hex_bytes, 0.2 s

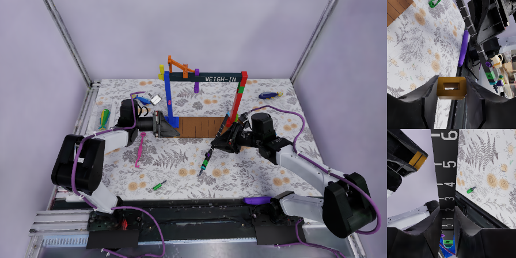R 101 724 438, -81 44 38, 42 90 -15, 16. L -50 722 484, 98 12 14, 19 -79 -59, 34. Camera 899, 2 82 57, 100 -2 0

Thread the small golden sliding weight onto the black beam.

70B7B08298EC69A73AFFF8D88CD7D37E484F625FFF
